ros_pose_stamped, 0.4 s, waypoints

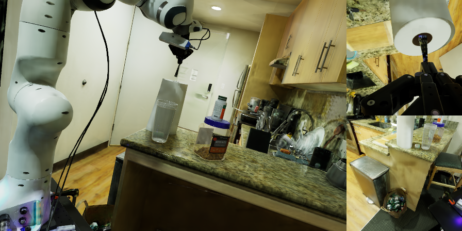R 674 180 389, 55 33 -77, -35 93 15, 5. Camera -200 -668 344, 72 67 -19, 69 -69 22
pose: {position: {x: 0.6738, y: 0.1797, z: 0.3886}, orientation: {x: -0.142, y: 0.929, z: 0.131, w: 0.315}}
gripper: {position: 0.0048}

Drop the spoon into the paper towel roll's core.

pose: {position: {x: 0.6784, y: 0.2000, z: 0.4067}, orientation: {x: -0.207, y: 0.916, z: 0.095, w: 0.330}}
gripper: {position: 0.0004}
